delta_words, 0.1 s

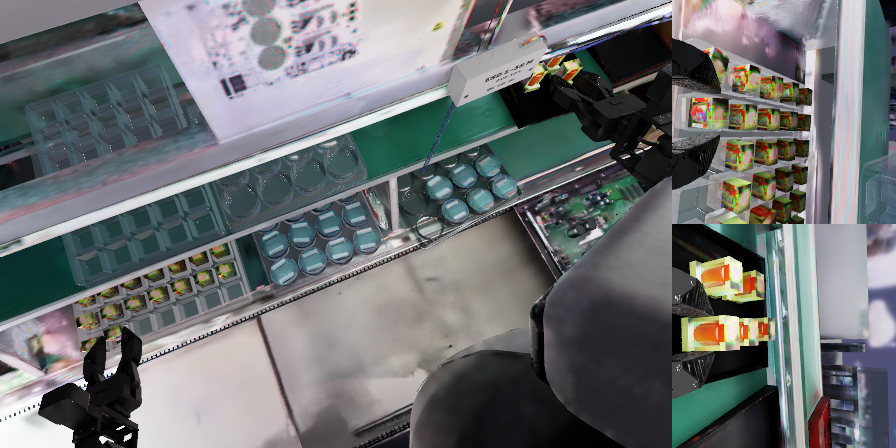R 453 643 510, -28 34 90, 95 0 30, 31. L -442 800 18, -37 50 78, 90 -1 44, 41. Camera 852, 0 95 30, 100 0 0

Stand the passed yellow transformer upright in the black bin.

R down 4 away 1 tipaway 0 open 13 L left 1 down 3 away 6 close 22
